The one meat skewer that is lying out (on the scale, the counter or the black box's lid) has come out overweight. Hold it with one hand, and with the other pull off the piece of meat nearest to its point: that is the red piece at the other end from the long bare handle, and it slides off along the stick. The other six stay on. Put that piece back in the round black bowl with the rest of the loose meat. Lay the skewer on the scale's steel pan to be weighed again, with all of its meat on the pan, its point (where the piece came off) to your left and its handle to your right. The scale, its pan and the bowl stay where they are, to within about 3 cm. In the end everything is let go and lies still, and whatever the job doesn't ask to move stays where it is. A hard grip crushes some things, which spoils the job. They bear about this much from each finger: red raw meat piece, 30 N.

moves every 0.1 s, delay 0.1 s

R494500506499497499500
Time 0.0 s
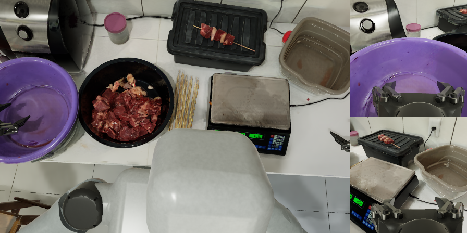C572 R646726318462557573589501546090e620702192 L364729330542559569585501447090e378698204

R488499513499494497500
R477499524497490495495e520472516
R469499532496487494495e526464523
R460501540495484493491
R457500546495483493494
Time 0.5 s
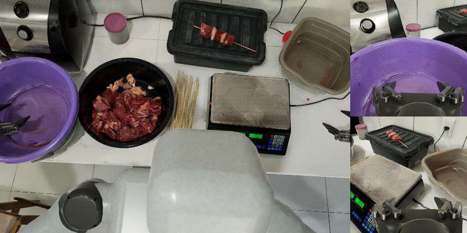C572 R638725328456562566582497557085e627694199 L364729330542559569585501447090e378698204

R454499549495484493492
R455498550496485494495e525472559
R456499550496486494492e520472561
R457501550496487494495
R456501550496488495492
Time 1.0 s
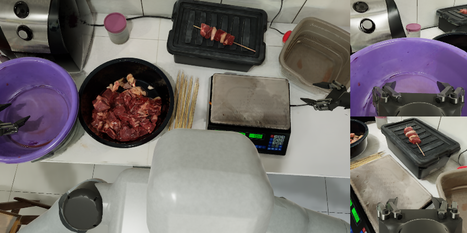C572 R618724352449571549566494575074e639683225 L364729330542559569585501447090e378698204

R456500551496489496495
R456501551496490496492
R456501551497490496495
R456502550497491496492
R456503550497492496494
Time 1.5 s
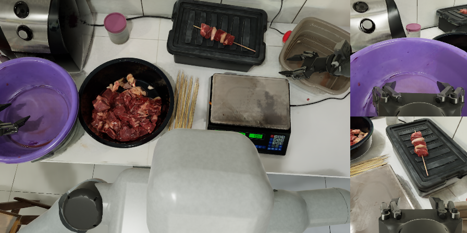C572 R599724377447577537552495585064e641675258 L364729330542559569585501447090e378698204

R455504550496492497493
R455505550496493497500
R459506544497495498500
R463507537498496498500e469485548
R473508526498498499500e475486534
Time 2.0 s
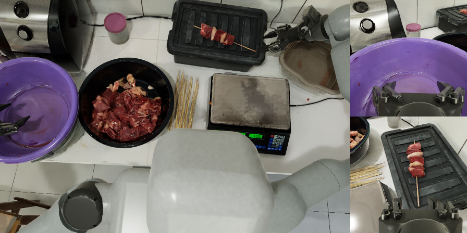C572 R581725401447580527543498590057e631669287 L364729330542559569585501447090e378698204

R481507520498499499500
R488504512
R491506506
R496505502
R498503501
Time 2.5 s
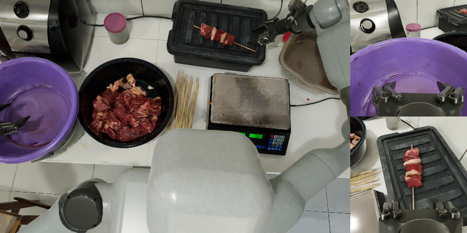C572 R574728408447581525542499591057e624666297 L364729330542559569585501447090e378698204

hold
hold
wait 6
R495513502499501500484
R489525504499502500484
R485530503499501500476
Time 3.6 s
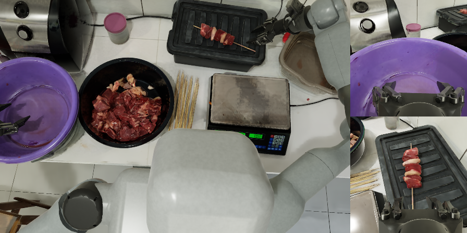C572 R573731410448581526543499590048e623667298 L364729330542559569585501447090e378698204

R485524502499500501485
R487518503499500501491
R490515503
R492511503e496498505
R494507502e497496503
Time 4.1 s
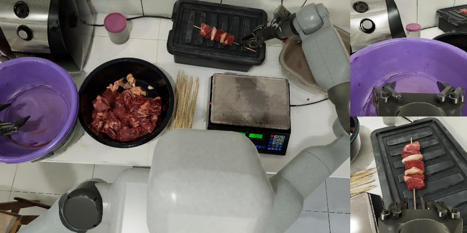C572 R567742411447581525544501590029e622671301 L364729330542559569585501447090e378698204

R497506502
R497503503
R496504502
R496505501
R496505501
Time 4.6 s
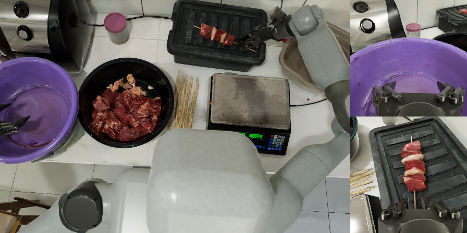C572 R565745412447581525544501590029e620670303 L364729330542559569585501447090e378698204

R496505501
R498503501
R499501501500500500471e499495501
R500499501500500500471e499495500
R501498501501500499481
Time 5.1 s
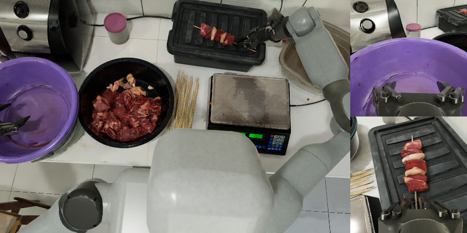C572 R564747413447581525544502590011e620671304 L364729330542559569585501447090e378698204

R500498501
R500498500
R500498500
R500498500
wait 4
R500496500 L510500502499503499500
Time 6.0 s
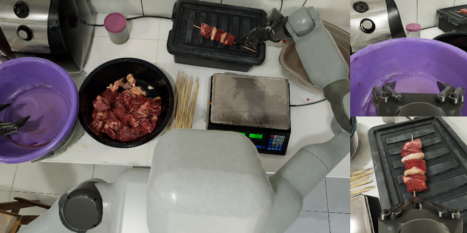C572 R564746413448581525544500590003e620670303 L364729330542559569585501447090e378698204

R500493500 L519500504499506499500
R499486496500497500498 L536499508498511498500
R498482492501495500498 L547499510498514498500e488480511
R495482484502492500498 L559499513497517498500e485476515
R493486475502490499498 L564501513496518499500
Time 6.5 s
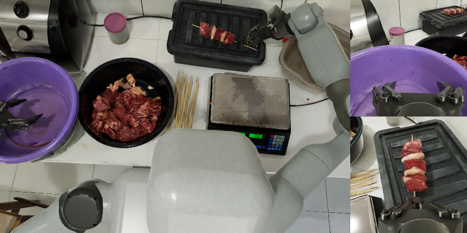C572 R563741410446581523540500592003e621668302 L379728333554559560576497435090e374694209

R492493469501490499498 L568499515497517499500
R492497467501490500498 L569499514497516499500
R492502466501490500498 L569499514498516500495e484485530
R492504466501491499498 L569498514499515500495e484483535
R492505466500491499498 L568500513498514500495
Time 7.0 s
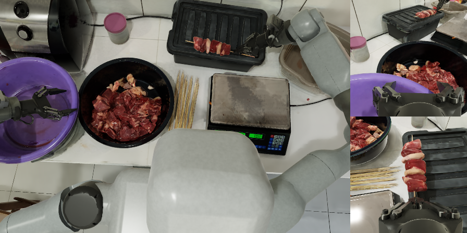C572 R558738395444581516523497597003e626666295 L413727340569560540554493416087e367687223

R492505467500491500498 L568500512498514501500
R493506467500492500498 L568500512499514502500
R493507466500492500498 L567500512499513502500
R492507466500492500498 L568500512499512502500
R493508466500492500498 L567501512499511503500
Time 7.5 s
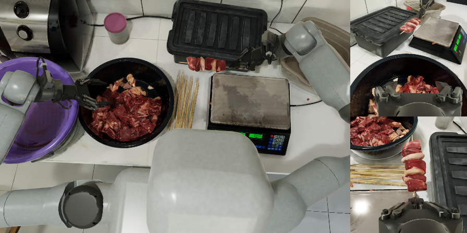C572 R553741379442581508509496600003e630667288 L447727346575563522535492407084e362680247

R493507466499492500498 L567502511500511503500
R494507465498493500498e506497488 L567503511501511504500
R495505470499494500498e505496490 L566506510501511505494
R497503474499494500498 L566507509501510506494
R498501480499495500498 L557508508502508506494
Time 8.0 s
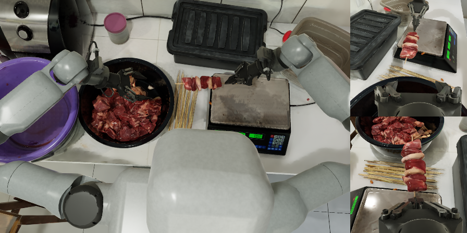C572 R549744364442581499496498600003e633666282 L481728351573568509517495402081e367672279

R499501484498496500498 L549509506502507506500
R499501489 L535508504502505505500e522480538
R500501493 L527507503502504504500e520478528
R500501496 L514506503502502504500
R501501498 L509504501
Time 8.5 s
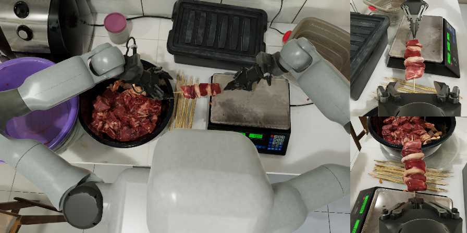C572 R548743358441581495492500600003e634667280 L502732352567574505507500400077e378664300

L504501501
Le503492502
Le502492501
hold
hold
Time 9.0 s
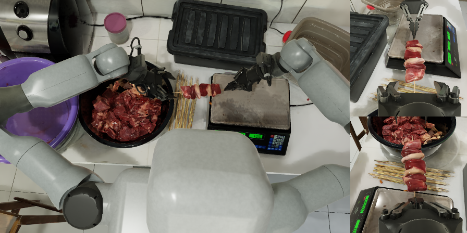C572 R548744358442581495492500600003e635667280 L503733352567574505507501400077e380662303

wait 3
L507510502
L514519504501501499500
L516523501500501499492
L513519501499500499492e512494514
L512515500499501500495e512490513
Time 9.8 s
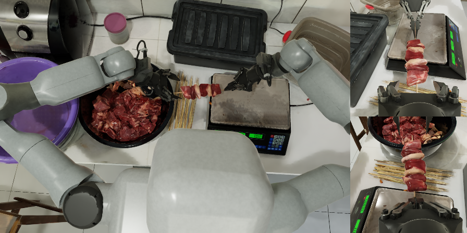C572 R548744358442581495492500600003e635667280 L508739354568573506507501400073e383663307

L507513502
L506509502
L504507501
L504506500e506493504
L504506500e506490504
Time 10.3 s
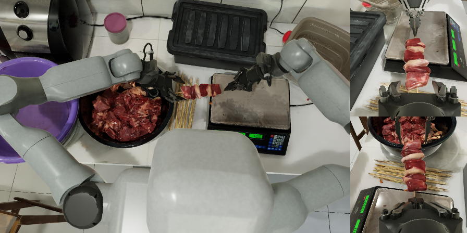C572 R548744358442581495492500600003e635667280 L512744354568573505506501400071e388661311

L503505500
L503504501
L504504500
L503505500
L502503499500500499492e503494502
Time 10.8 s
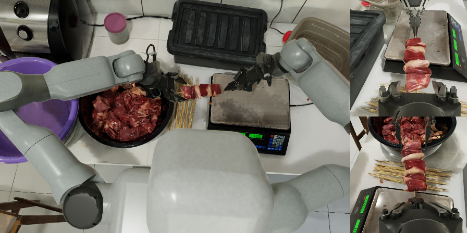C572 R548744358442581495492500600003e635667280 L514745354567574505506501400071e390659313

L501502500500500499492e502494501
L499501500500500500484
L500500499500500500484
L499500499500500500484
L499500500500500500484
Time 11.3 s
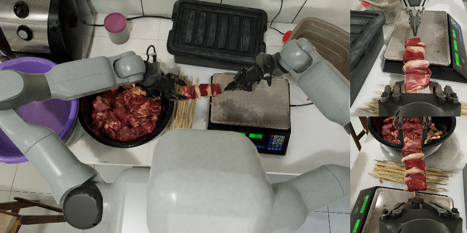C572 R548744358442581496492500600003e635667280 L514746354568573505506501400052e391658313

L499500500500500500484
L499500500500500500484
L499500501500500500484
L500500501500500500492
L500500501500499500492
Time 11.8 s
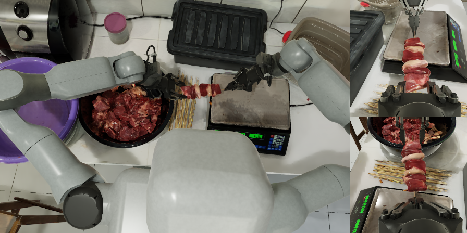C572 R548744358442581496492500600003e635667280 L514746354568573505506501400043e391658313

L500500501500499500492
hold
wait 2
L496500500
L493500499
L486501499
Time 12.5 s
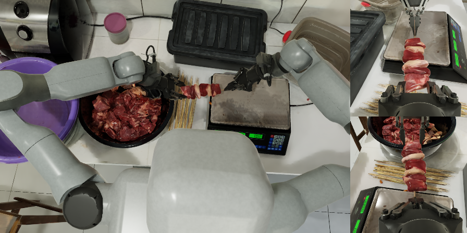C572 R548744357441581495492500600003e635667280 L514746354569573505506501400043e390658312

L480502499
L475501498500500501484
L473500495500501501492e486495482
L472500495500500500492
L471501496500500500492
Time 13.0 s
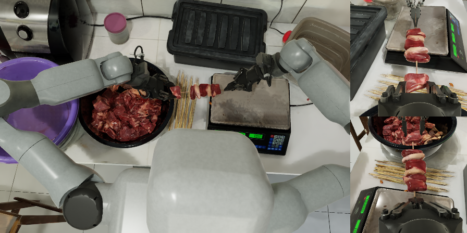C572 R548744357442581495491500600003e635667280 L502746354568573505506502400042e384658306

L476501496
L482500496
L492499496
L499499497
L502499497
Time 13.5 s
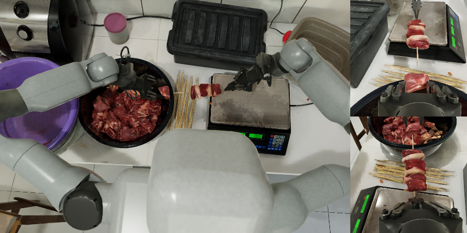C572 R548744357442581495492500600003e635667280 L493747354568573506507502400042e378658299

L502500497
L502500497
L502500497
L501500497
L501500498
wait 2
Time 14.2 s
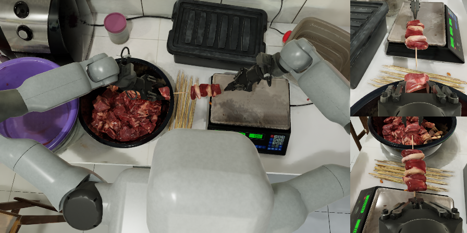C572 R548744357442581495492500600003e635667280 L493746353568573505506501400042e378658298

hold
R507500500 L494500499
R513500499 L487500499499501501490
R526501499499502500498 L477502499499502501490
R535501499 L470504500499502502490
R544503500500504501498 L465511500499502502490
R548504499500505501498 L465515500499502502490
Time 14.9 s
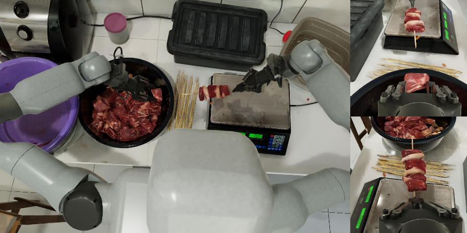C572 R558744356441581495493501600003e637668275 L484748351566575501502500400042e375659294

R550508498499505501498 L465523500499502503490
R549510499500505501498 L468526500499502503490
R542514499500505501498 L473531499498502502490
R535518497499504501498 L476535498498502502490
R523519497498503501498e501499495 L481533499498501502490
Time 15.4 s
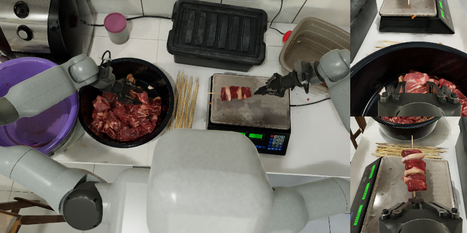C572 R580748355439579500500500600003e640671266 L469760351563577497496499400041e373661292

R516518497498503501498e500498498 L486530499498501502490
R509514499 L491523500
R504510500500502500498 L493518500499501501490
R501508500 L495512501
R501506498 L496509501
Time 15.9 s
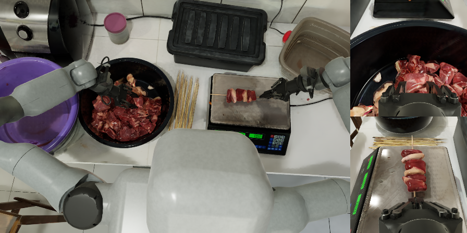C572 R586755355438579501504501600003e640671265 L464771351562579494493497400041e375664295

R500503498 L498505500
R500502499 L499503500
hold
hold
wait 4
R500500500500500500518 L500500500500500501520
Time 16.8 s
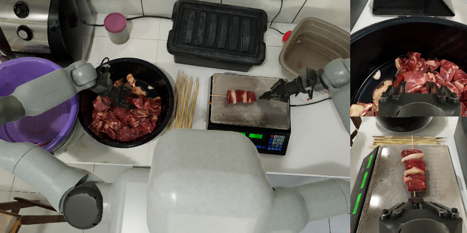C572 R586756354438579501504502600003e640671265 L464773351561579493493497400041e375665296

R500500500500500500518 L500500500500500501520
R500500500500500500514 L500499500500500500516
L500499500500500500505
hold
hold
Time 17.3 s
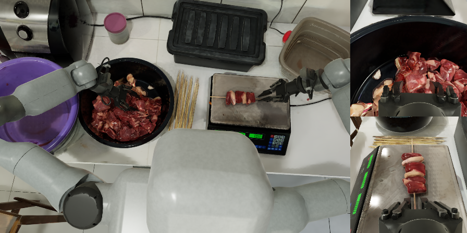C572 R586756354438579501504502600019e640671264 L464773351561579494493497400060e375664296

hold
R503493500501501501500 L498492500
R505485501 L496485500
R504471506504503505509 L500470503
R502462512507505508509 L506460504500499499500
R500464514508507509520 L515456506
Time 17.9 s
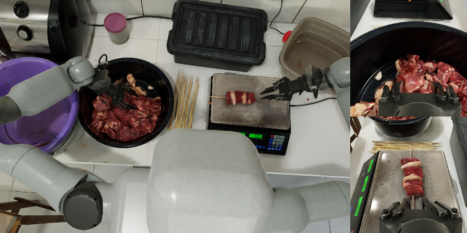C572 R587749356435576505507499600024e641672261 L463765351561579493494496400060e374662293

R496469514508507509515 L520459504501499498500
R495475510507506509518 L519464503
R497479507506506508511 L516469502
R499488504504503504507 L509482502
R500495501 L504493501
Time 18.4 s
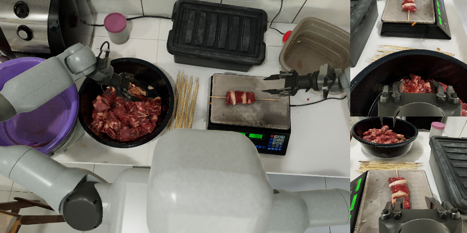C572 R586737361427565521518489598049e642674254 L471747353562578494495497400060e374658291

R500498500
hold
hold
hold
hold
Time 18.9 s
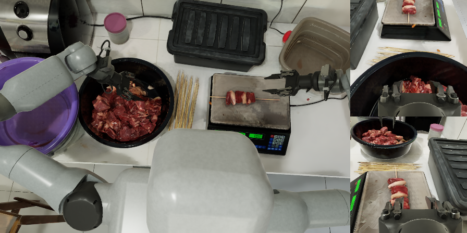C572 R586736361426564522518488598050e642674253 L471747353562578494495497400060e374657291

hold
hold
hold
hold
hold
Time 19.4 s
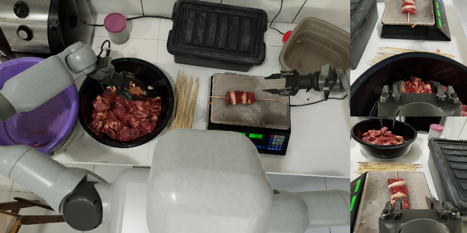C572 R586736361426564522518487597050e642674253 L471747353562578494495497400060e374657292

hold
hold
hold
hold
hold
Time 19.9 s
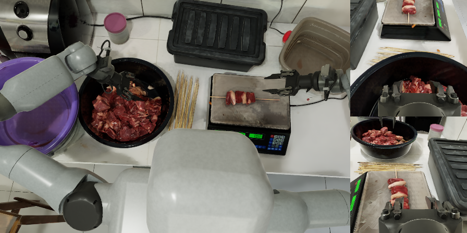C572 R586736361426564522518487598050e642674253 L471747353562578494495497400060e374657292

done
